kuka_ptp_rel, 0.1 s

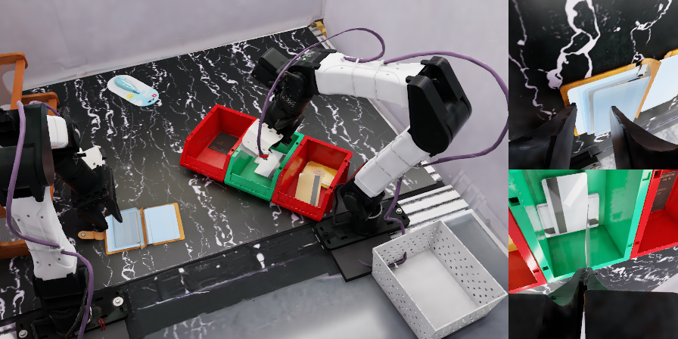R joints 33 65 49 -54 -4 -97, 227 -193 128, 25 22 -94, 72 61 34, 0. L joints -11 95 49 -45 21 -2, 207 200 23, -7 -35 -93, -13 -92 36, 31. Camera -579 169 964, 63 -24 -74, -36 -93 0

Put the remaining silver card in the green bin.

R: PTP_REL {A1 0.00, A2 0.21, A3 -1.29, A4 1.55, A5 -0.05, A6 -0.05}
R: GRIP(0.0)
L: GRIP(30.4)
